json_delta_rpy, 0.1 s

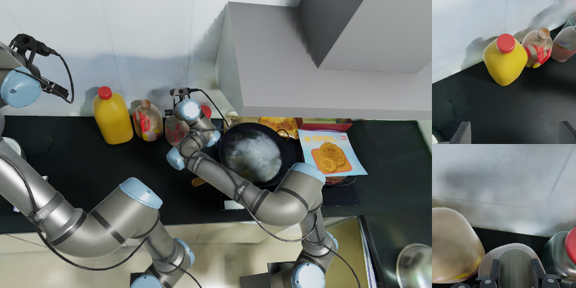R 732 182 245, 56 10 -83, 17 -99 -1, 34. L 580 572 564, 33 -18 -93, -42 -91 2, 88. Camera 14 211 1292, 46 -16 -87, -7 -99 14

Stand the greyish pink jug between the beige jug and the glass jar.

{"right": {"position": {"x": 4.2, "y": -0.1, "z": 0.2}, "rotation": {"roll": -0.2, "pitch": 0.2, "yaw": -0.3}, "grip": 0.00}}
